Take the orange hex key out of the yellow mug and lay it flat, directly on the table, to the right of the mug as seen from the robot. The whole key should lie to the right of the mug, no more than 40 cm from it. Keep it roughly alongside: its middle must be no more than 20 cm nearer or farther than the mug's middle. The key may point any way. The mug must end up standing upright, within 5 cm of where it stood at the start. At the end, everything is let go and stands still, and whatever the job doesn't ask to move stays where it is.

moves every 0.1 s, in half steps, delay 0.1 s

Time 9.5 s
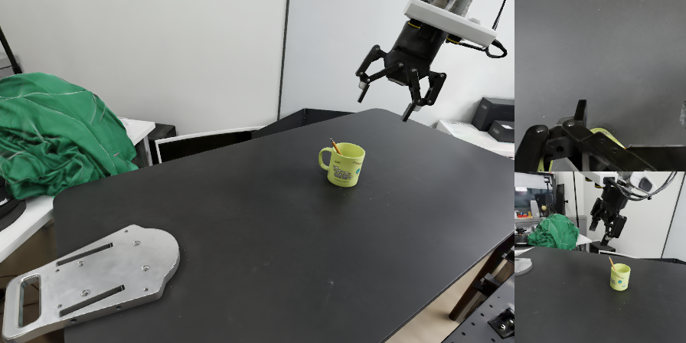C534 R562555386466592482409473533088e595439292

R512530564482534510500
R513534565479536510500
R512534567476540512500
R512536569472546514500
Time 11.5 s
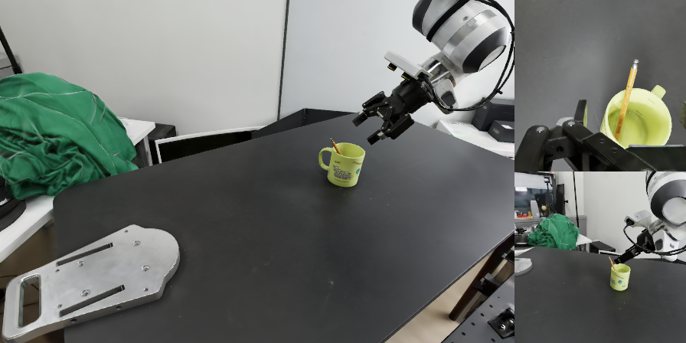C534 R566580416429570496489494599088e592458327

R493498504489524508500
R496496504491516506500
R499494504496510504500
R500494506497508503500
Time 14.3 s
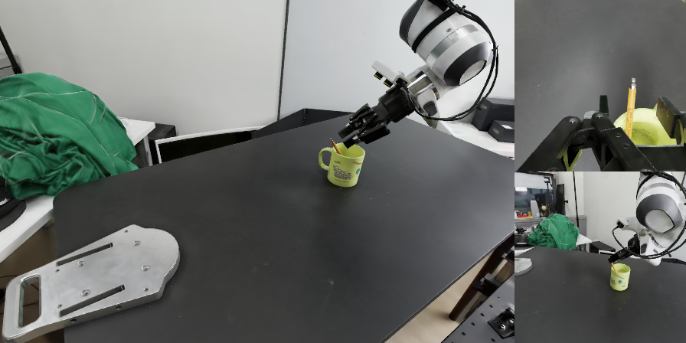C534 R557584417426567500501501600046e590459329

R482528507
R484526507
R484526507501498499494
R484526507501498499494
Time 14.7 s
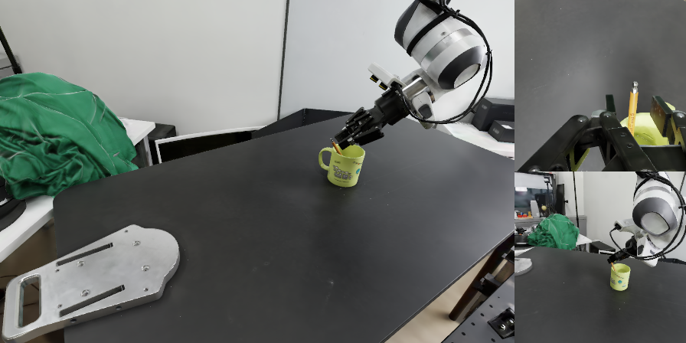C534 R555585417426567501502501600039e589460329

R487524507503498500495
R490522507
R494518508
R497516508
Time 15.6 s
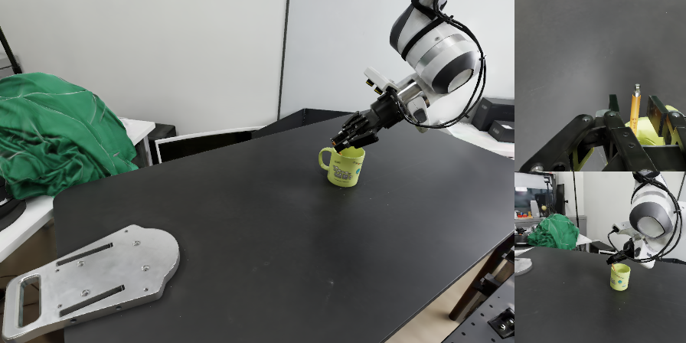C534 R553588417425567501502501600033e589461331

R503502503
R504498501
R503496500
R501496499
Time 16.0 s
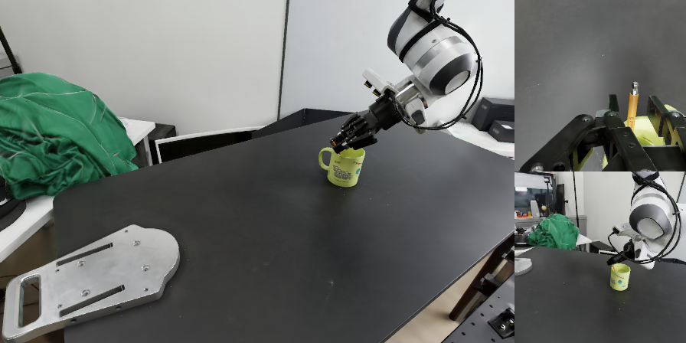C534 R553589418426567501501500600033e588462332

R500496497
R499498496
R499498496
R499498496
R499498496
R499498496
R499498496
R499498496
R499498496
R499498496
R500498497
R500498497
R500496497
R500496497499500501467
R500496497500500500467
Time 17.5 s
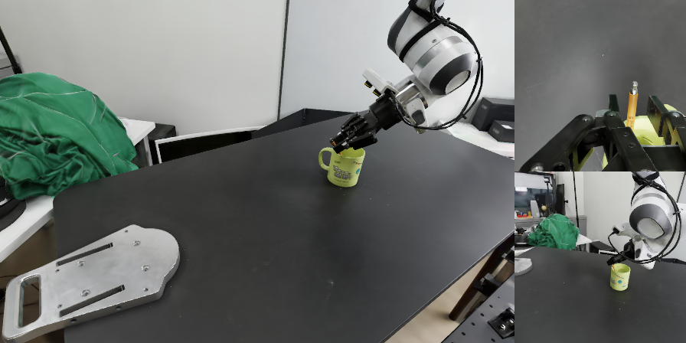C534 R553589418426567501501500600032e588462332

R501498499500500500469
R501498499500500500479
R501498499500500500488
R501498499500500500493
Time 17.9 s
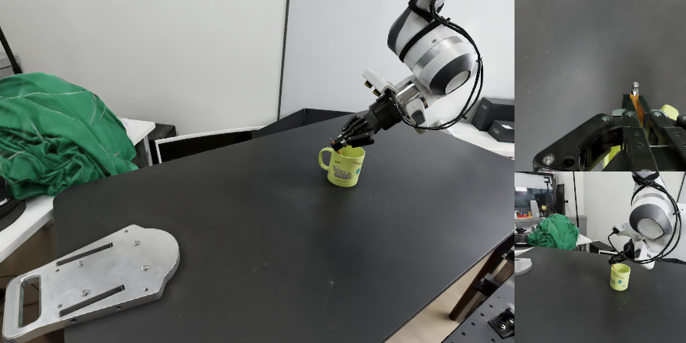C534 R553589418426567500501500600007e588462331

R501498499500500500493
R500498500500500500493
R500498500
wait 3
R497484500
R494468500
R486440500
R482418498
R477394494
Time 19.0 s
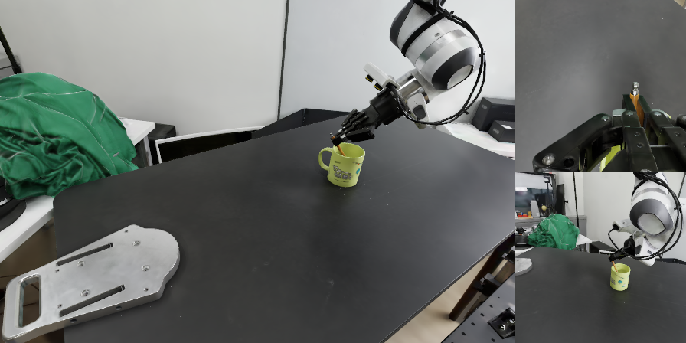C534 R552584418425566502501498600007e588460329

R475382491496500496493
R478388488494500494493
R482400487494500494493
R490438487494500494493
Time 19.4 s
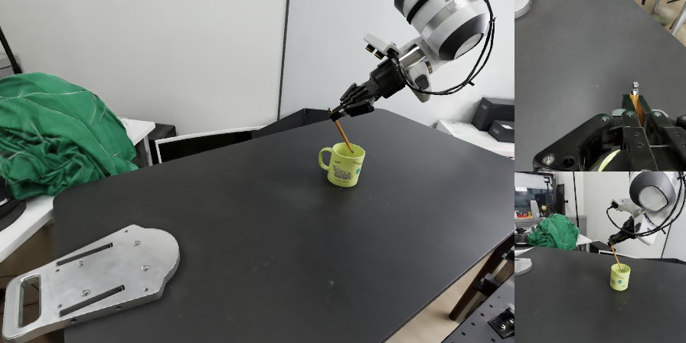C534 R547567419424565502501498600007e589453322

R499472487494500494493
R503498489494500494493
R506510492493498496493
R503512494494498494493
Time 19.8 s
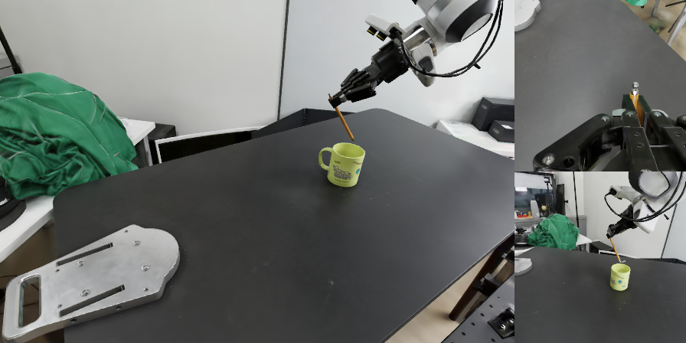C534 R546560418424565502501498600007e590450317

R503510497496498496493
R501508501
R500506503
R501504504
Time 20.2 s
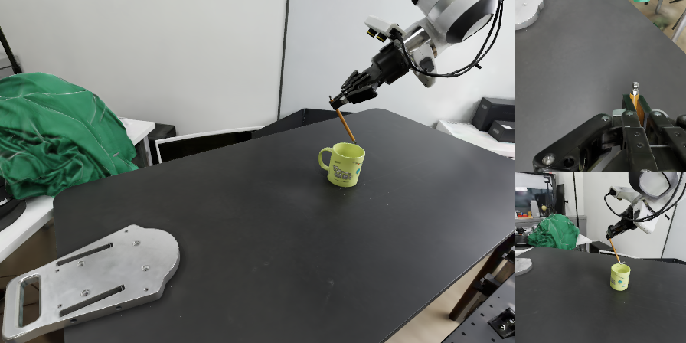C534 R547561417425566501501500600007e589450317

R500504506
R500502506
R499502507
R499500507
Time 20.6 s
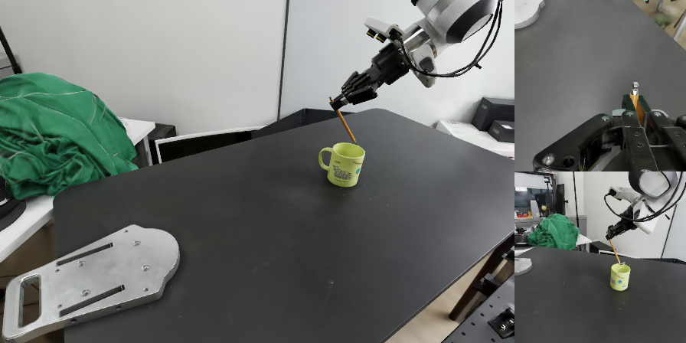C534 R547561417426567500501500600007e589450317

R500500506
hold
hold
hold
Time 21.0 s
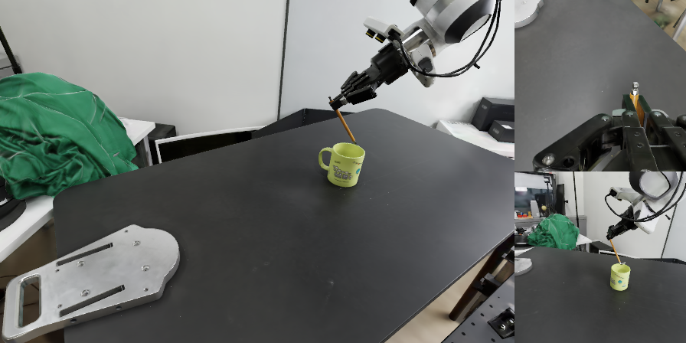C534 R547561418426567500500500600007e589450318

hold
R521500510502498490493
R541502522502494482493
R562506535505490473493
R573512546506488466493
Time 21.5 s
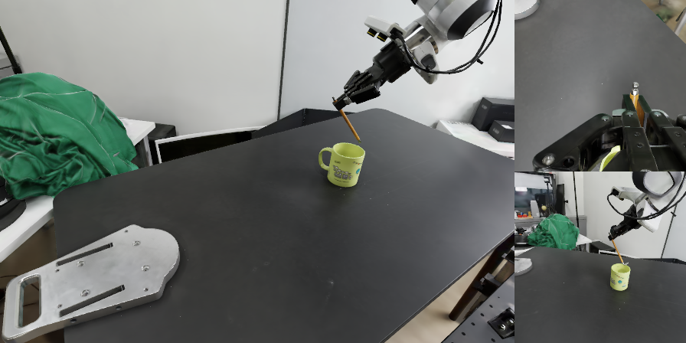C534 R551561419429571499498500600007e589451318

R562516543506490472493
R560526545506490469493
R563534547506488469493
R564538549507488468493
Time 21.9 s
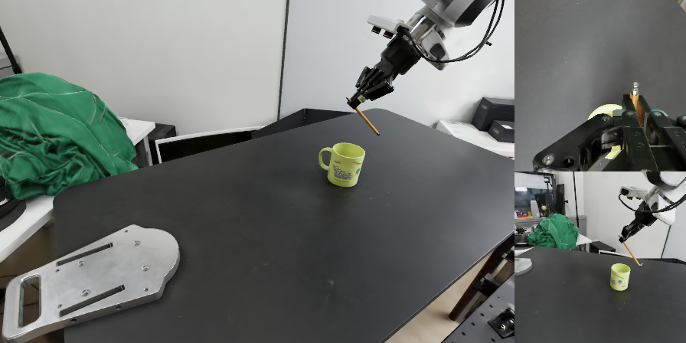C534 R561563424442581496492498600007e589453321

R566544553509488466493
R569550556510488465493
R564552554509490466493
R563560556510488465493
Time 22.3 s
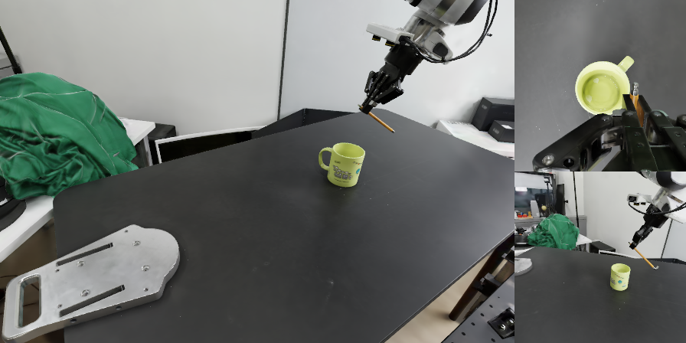C534 R572569429456590495485498599007e588457326

R562564554510488465493
R559566554512488466493
R556570552512488466493
R555574550510486465493
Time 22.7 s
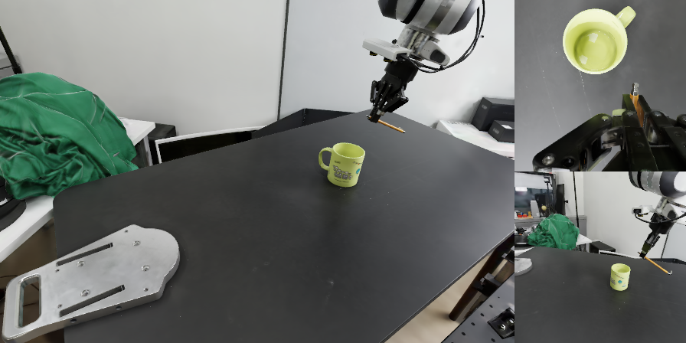C534 R582578435473596495478499598007e585462331

R552574547509486466493
R548580546510486465493
R545584543510486465493
R541584541512486466493
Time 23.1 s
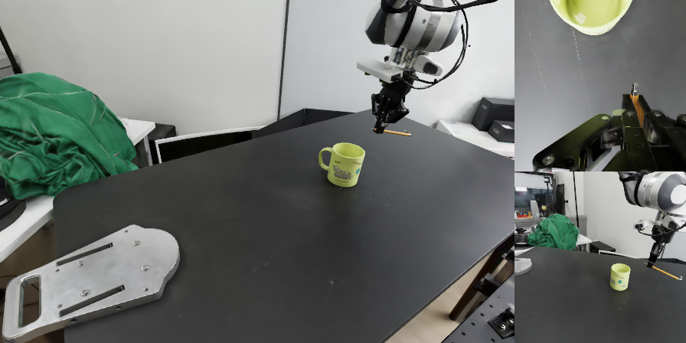C534 R591589440490599497472501596007e581469336

R534588537510490476493
R529584533507492485493
R525576529506496492493
R521554527506496494493
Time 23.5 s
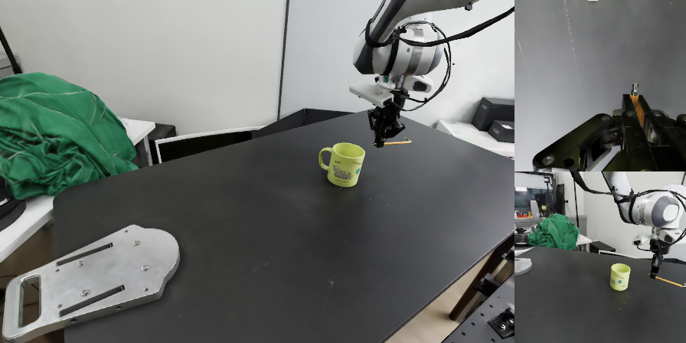C534 R595602443503600499468502595007e578477340

R515546524507498499493
R510538521506498500493
R507536518506498503493
R503534517506498503493
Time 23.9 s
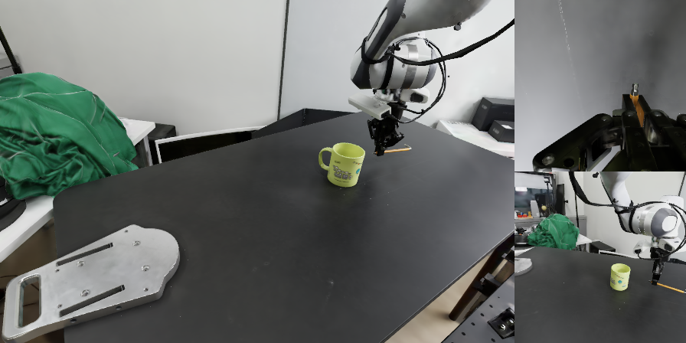C534 R598608444506600499467503594007e577483343

R500530517506498506493
R496524516506498506493
R493522515506498506493
R491522514507498507493
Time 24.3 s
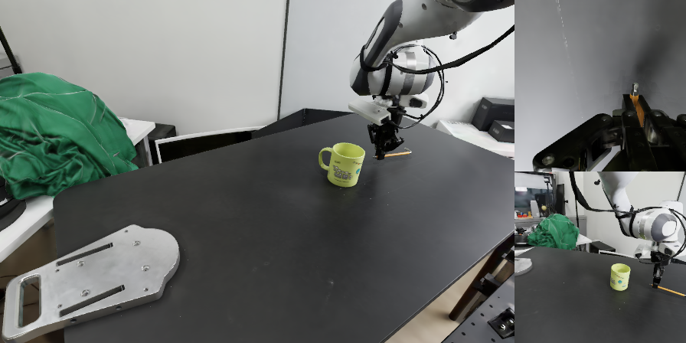C534 R599612444507600498467504594007e577485345

R490524515507498507493
R491524514507498507493
R491518514506498509493
R490514513506500509493
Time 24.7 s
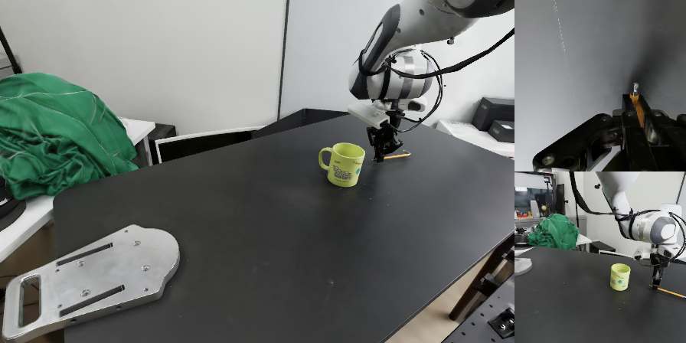C534 R599614444508600499467504594007e577487345

R490508513506500509493
R490506513506500509493
R489506511506500509493
R489506511506500509493
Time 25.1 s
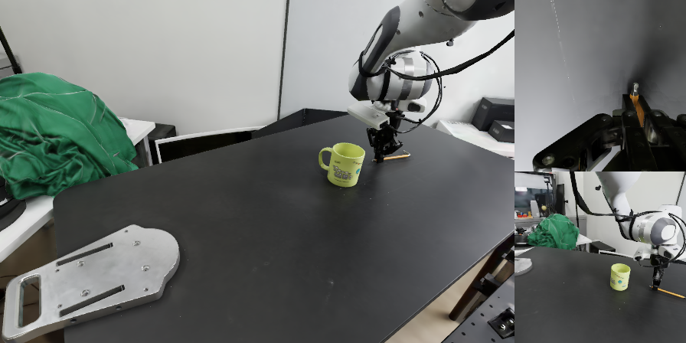C534 R600615445508600499467504594007e578487346

R490506510504498507493
R494504506504498504493
R497502503
hold
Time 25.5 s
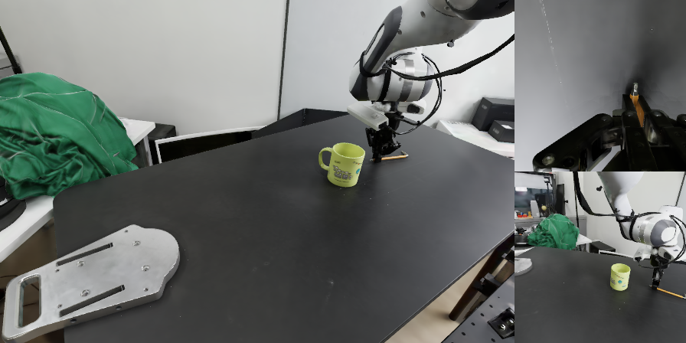C534 R599616446505600501468501595007e579488346

hold
R499502496
R500502494
R501500496
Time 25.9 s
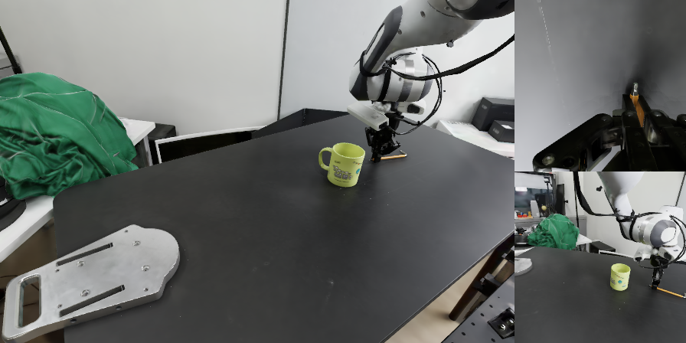C534 R598616447504600501466500594007e579488346

R501500496
R501500496
R501500496
R500500497
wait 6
R500498497500500500521
R499498499500500500521
R499498499500500500521
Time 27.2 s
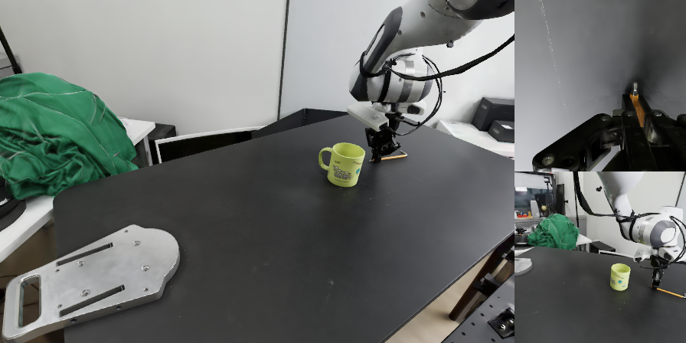C534 R598616446504600501466500594012e579488346

R500498500500500500511
hold
hold
hold
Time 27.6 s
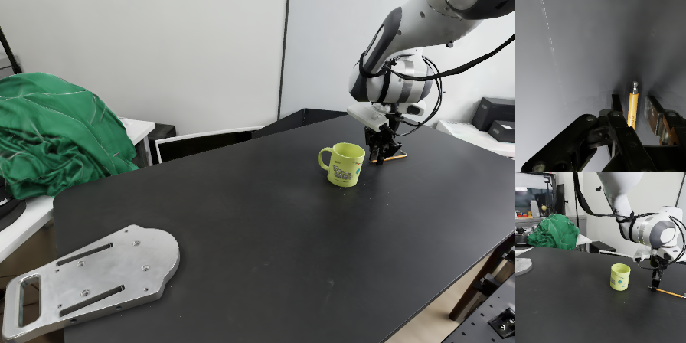C534 R598616446504600501466500594028e579487346

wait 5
R500480500500500500505
R500462500500500500505
R500434497500500500534
R499412493497500500530
R497392486494500500540
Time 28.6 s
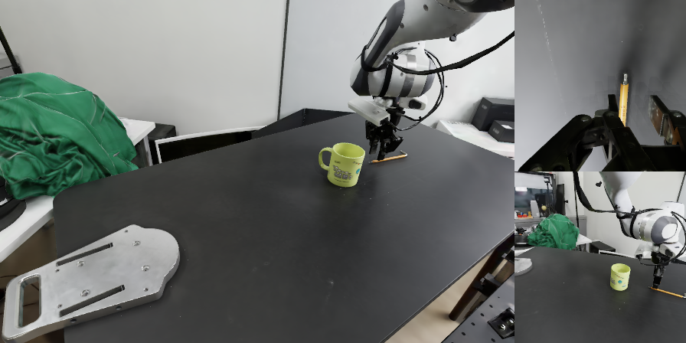C534 R598611448504600504467498594040e579485345

R499380482493500499540
R502388479493500499535
R505402476493500496525
R506438475493500496516
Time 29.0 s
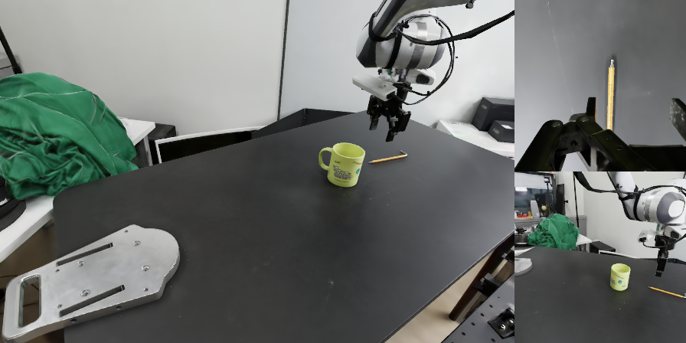C534 R597594449502600504466497594076e579477340

R506470475493500496508
R506494477492500494500
R507504482493500493500
R507504485493500493500
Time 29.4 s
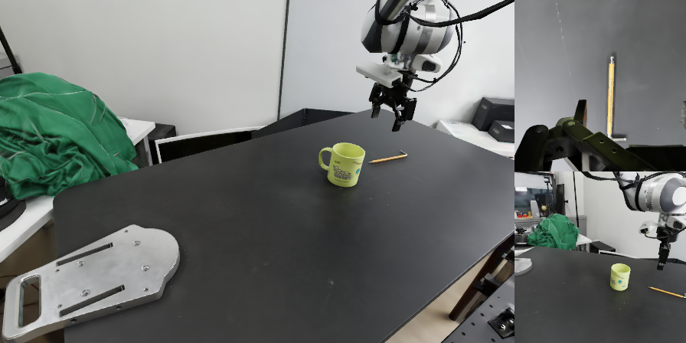C534 R597588448501600504466497594088e580472338

R507502487494500494500
R504500490494502494500
R503500494
hold
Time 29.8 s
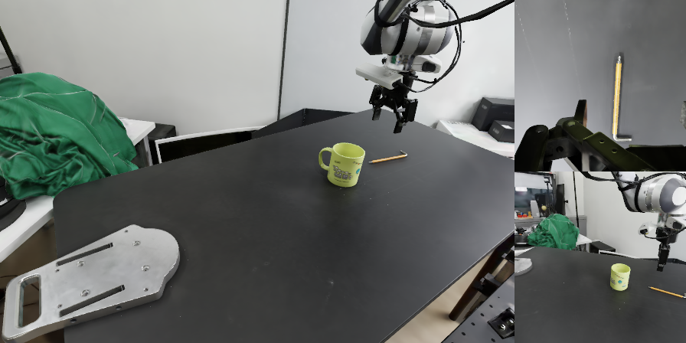C534 R598588446504600501465500594088e580472338

hold
hold
R501498504
R501498504
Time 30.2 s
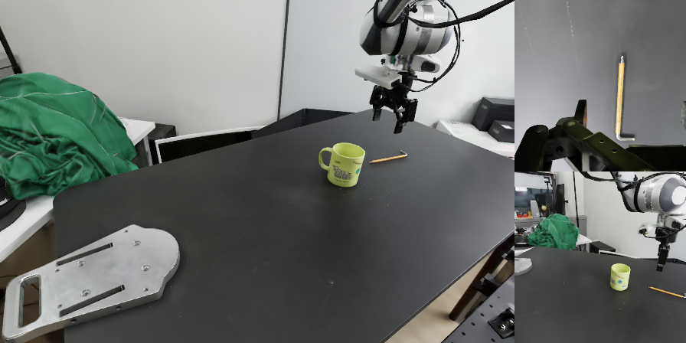C534 R598588446504600501466501594088e579472338

R500498503
hold
hold
hold
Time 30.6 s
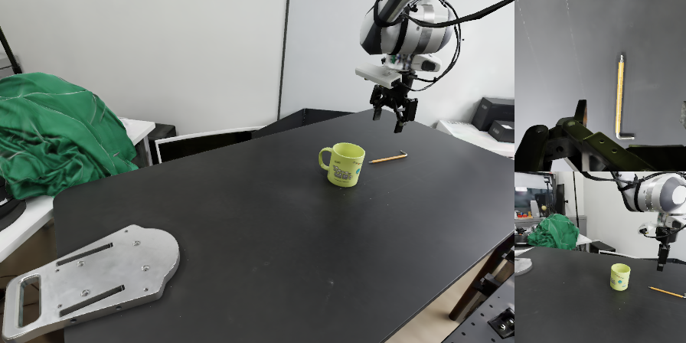C534 R598588446505600501466501594088e579472338

hold
hold
hold
hold
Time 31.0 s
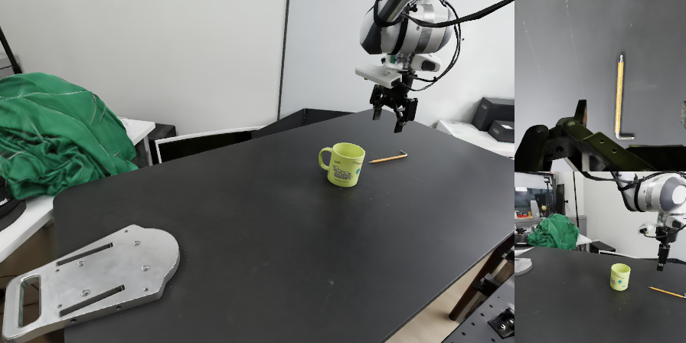C534 R598588446504600501466501594088e579472338

hold
hold
hold
hold
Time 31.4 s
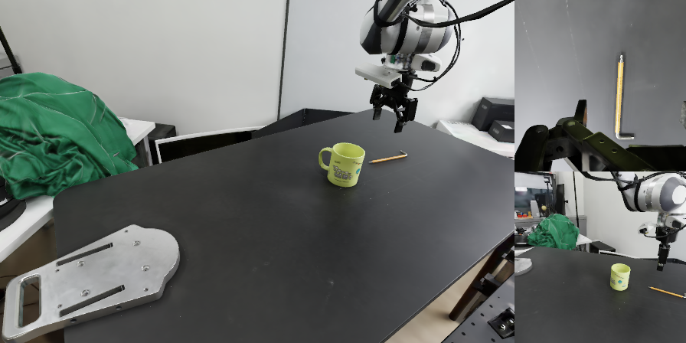C534 R598588446504600501466501594088e579472338

done
